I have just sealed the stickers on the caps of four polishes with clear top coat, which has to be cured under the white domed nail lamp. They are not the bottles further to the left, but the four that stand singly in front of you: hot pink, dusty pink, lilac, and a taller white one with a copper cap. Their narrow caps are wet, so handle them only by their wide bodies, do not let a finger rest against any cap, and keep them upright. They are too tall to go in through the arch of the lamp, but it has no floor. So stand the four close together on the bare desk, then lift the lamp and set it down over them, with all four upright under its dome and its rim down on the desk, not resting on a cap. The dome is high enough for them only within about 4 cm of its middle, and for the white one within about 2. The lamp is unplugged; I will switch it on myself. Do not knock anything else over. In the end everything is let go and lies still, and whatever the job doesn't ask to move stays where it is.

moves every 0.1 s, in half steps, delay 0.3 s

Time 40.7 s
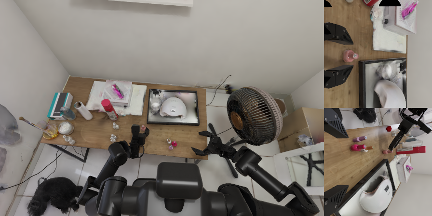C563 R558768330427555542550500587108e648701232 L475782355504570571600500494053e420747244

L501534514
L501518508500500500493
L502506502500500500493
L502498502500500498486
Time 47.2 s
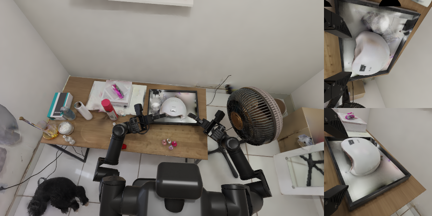C563 R558766373454559566562575477108e623736254 L510766377562562548573431495087e436748274

R494492534500514504500 L493494542496484496505e503492516
R496496528498512502500 L496496534496486496508e497492514
R500496532498514500500 L494500536496486496506
R494494530500512502500 L498498536496488496505
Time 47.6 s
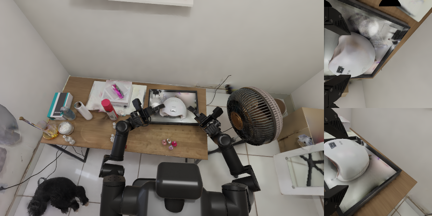C563 R557765383463559571556576466108e614741260 L508765389558561554567427510097e441748278

R496496524500510502500 L498498528496490496500
R499496518500508502500 L498498524498492498505
R499496514 L499500520498492498505e491492509
R499498512500504500500 L499498516498494498500e485492509
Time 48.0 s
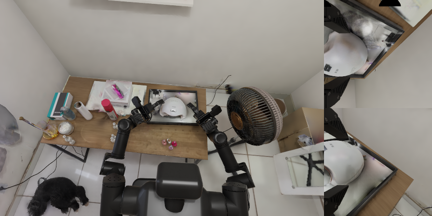C563 R558765388469560574552576460108e610742263 L507764396555560558564425518103e442747281

R499498512498506500500e481506509 L497502510498496500500
R497498510e482506507 L499500510
R499494510500504500500 L499500512498496498500
R503496510 L499500512
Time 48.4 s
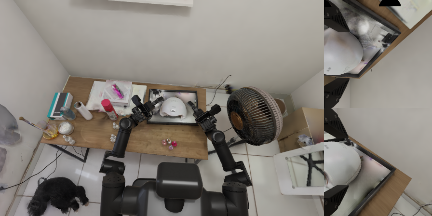C563 R557765390471561574550576458108e607743265 L507764399553560560562425521107e442746283

R501496510500504502500 L499500510500496498500e490494505
R502498506 L500498506e488494503
hold
hold
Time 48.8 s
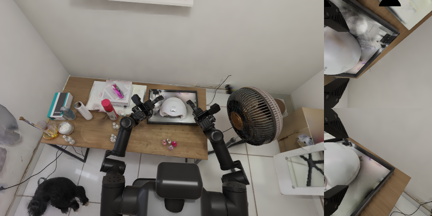C563 R557764392473561575548576456108e605744266 L506764402552560561560424524107e442745283

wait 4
R495518508 L508518505
R491534515 L513536511
R485550517 L521554513
R485556521 L523558516
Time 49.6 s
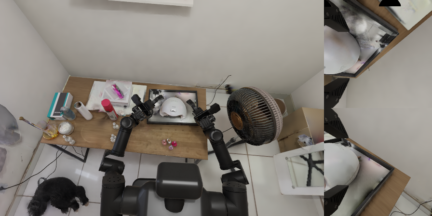C563 R558765393473560575548576456108e603744267 L507764402552559562560424523107e442745284

R483560521 L525560514498502502500
R482558523 L525560514e509490519
R479546517 L527546510e507492514
R475532512 L526538502
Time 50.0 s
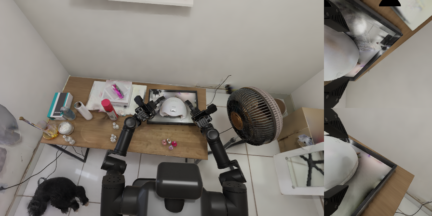C563 R555776397473560575548576456108e600744269 L511775406552560561561424523107e444744286

R470510506 L528514496
R468496502 L533498492
R470490502 L531492492
R462486500e497496510 L537490488
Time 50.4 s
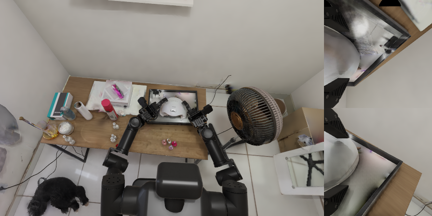C563 R551782400474561575548576456108e597744271 L516782407552560561561424523107e447743288

R462486500502496502495e503494510 L539490487500504496495e498496504
R462486498504494502495 L541490485500506496495e494494506
R460474495504492504495 L541478483502508496495
R462460496502492504505 L541462483500508496505
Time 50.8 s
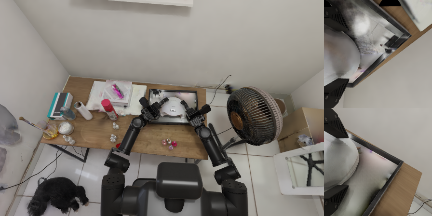C563 R550782401477562575548574453108e595744272 L516782408548561562561425526109e448743288

R460438495502492506500 L541442485500508494500
R460418499506492506500 L541424487502510494500
R460408499506492506500 L541414485502510494500
R460408497504492506500e511484521 L541410485502508494500
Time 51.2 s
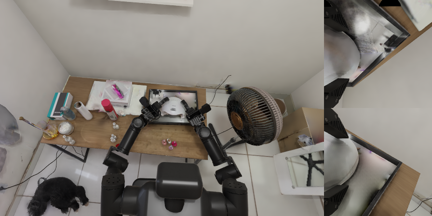C563 R550778400478563574549573452107e597743273 L516777407547562562562426526108e446742289

R460418499506490506500e511484521 L541422485503508492500e493486516
R460434499506490504500 L541436485503510492500e491484515
R458462493504490504500 L541466483500510496500
R462476496504492504500 L543484481500510496500
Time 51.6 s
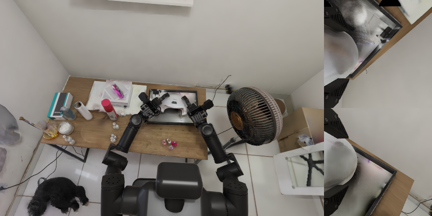C563 R551764401478562575548574453107e598741276 L516763408548561563561425526108e445741291

R462486494504492504500 L543492479500510496500
R462486494504492504500 L543492479500510496500
R462486494502492504500 L543492479500510496500
R462488494502492506500 L543492479500510494500
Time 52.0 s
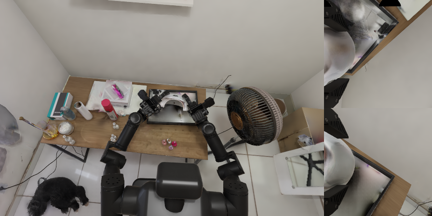C563 R550760401478562575548574453107e599740277 L516759408547562563562426526108e443739292

R460488493504492506500 L541492479500510494500
R460488493504492506500 L541492481500510494500
R460488493504492504500 L541492479500510494500
R460488493502492504500 L541494479500510494500
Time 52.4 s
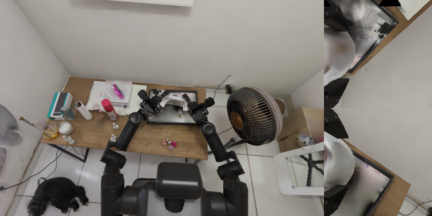C563 R550760401478562575548574453107e599740277 L516759408547562563562426526108e443739292

R460488493502492506500 L541494479500510494500
R460488493502492506500 L541494481500508496500
R460490493504492506500 L541494481500508496500
R460490493504492506500 L541494479500510496500
R460490493502492504500 L541494479500510494500
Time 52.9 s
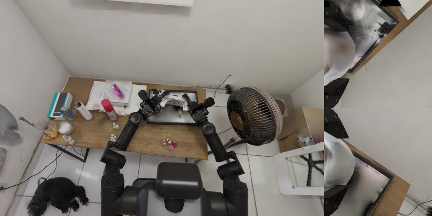C563 R551760401478562575548574453107e599740277 L516759408548561563562426526108e443739292

R460490493502492504500 L541494479500510494500
R460490493502492504500 L541494479498510496500
R460490493502490506500 L541494479498510496500
R460490493502490506500 L541494481500510494500
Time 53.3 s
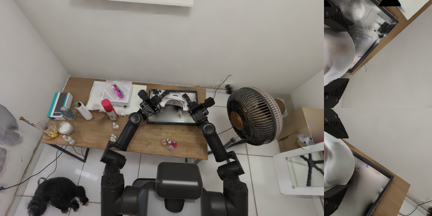C563 R551760401478562576548574453107e599740277 L516759408548561563562426525108e443739292

R460490493504492504500 L541494481500508494500
R460490493504492504500 L541496481500508494500
R458490493502492506500 L539496479500510496500
R458492493502492506500 L539496481500510496500
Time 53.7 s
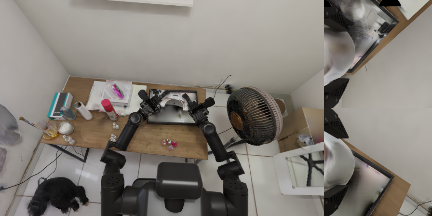C563 R551760401478562575548574453107e599740277 L516759408548561563562426526108e443739292

R458492493502492506500 L541496481500510496500
R459494487502492506514 L540500475498508496514
R459498483502492506500 L538504470498508494500
R457506477502492506500 L536510464498508494500
R458512473502492506500 L537516460498508494500
